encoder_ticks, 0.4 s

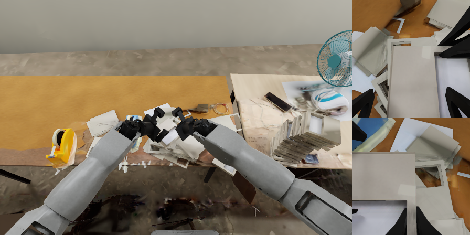R joints -25 -23 54 85 -35 -43 -3, 597 53 143, 48 45 -75, 69 -73 0, 10. L joints 12 35 -33 -91 19 35 24, 591 138 158, 49 -52 -71, -73 -69 0, 84. Torso joints -37. Base. Head 0 56. Camera 159 61 887, 56 0 -83, 0 -100 0
1759,1789,2663,3011,1644,1561,2018,10,2180,2450,1675,1010,2263,2447,2320,84,-37,0,0,2048,2048,2687

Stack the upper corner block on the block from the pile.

1759,1789,2663,3011,1644,1561,2018,0,2187,2440,1668,1031,2258,2437,2320,85,-37,0,0,2048,2048,2687
